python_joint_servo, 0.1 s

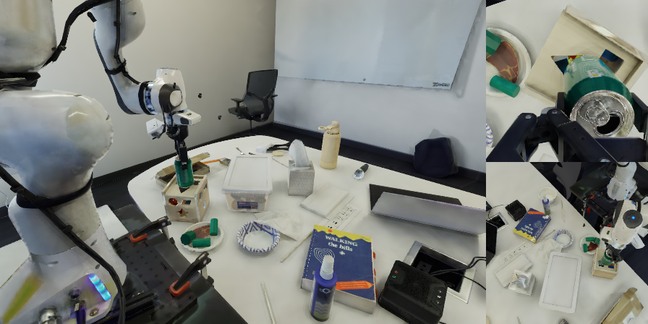R joints 42 17 -6 -138 3 155 55, 405 289 224, -1 1 -100, 39 92 0, 64. Camera -3 -463 626, 63 64 -44, 71 -71 -3
arm.servo_j([0.731, 0.302, -0.108, -2.407, 0.058, 2.707, 0.956])
arm.gripper.move(0.064)

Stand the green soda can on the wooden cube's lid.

arm.servo_j([0.741, 0.289, -0.113, -2.424, 0.039, 2.712, 0.982])
arm.gripper.move(0.024)
